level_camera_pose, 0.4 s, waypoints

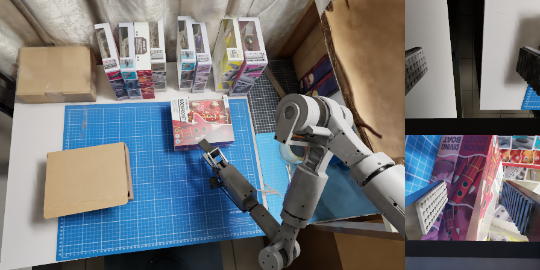R 96 691 170, -50 42 76, -28 -91 31, 57. L -489 617 84, 1 100 -1, 99 -1 13, 81. Camera 775, 12 95 29, 99 -13 0
R524673292450542576472409531057 L378654271501600499599499513081

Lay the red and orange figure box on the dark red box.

R507667285463550578435426516058
